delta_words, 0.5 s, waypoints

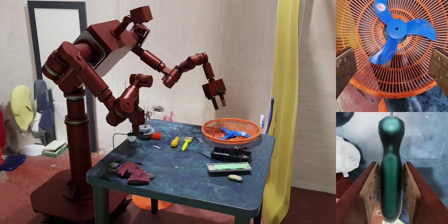R -166 744 1730, 1 100 0, 47 0 -88, 20. L 291 663 1920, 33 90 -30, -67 0 -74, 66. Camera 830, 0 34 94, 100 0 0

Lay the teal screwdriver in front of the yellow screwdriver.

R right 110 down 16 away 52 tipaway 2 ccw 33 tipright 2 close 12 L right 0 tipaway 0 close 1
